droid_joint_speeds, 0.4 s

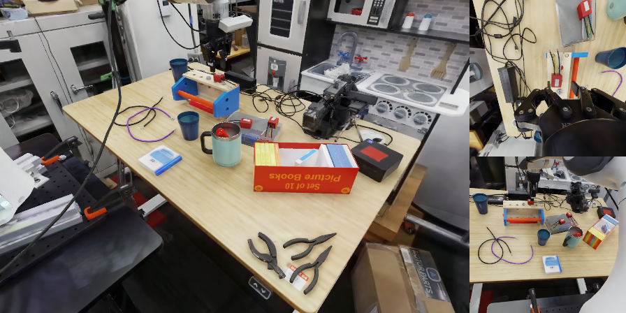R joints -4 57 20 -69 -20 122 -76, 744 114 176, -2 -1 -100, -100 -4 2, 55. Camera 55 -589 533, 58 52 -63, 66 -75 -1

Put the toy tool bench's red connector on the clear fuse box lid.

[0.01, 0.08, -0.02, 0.02, -0.01, 0.07, -0.01, 0.39]
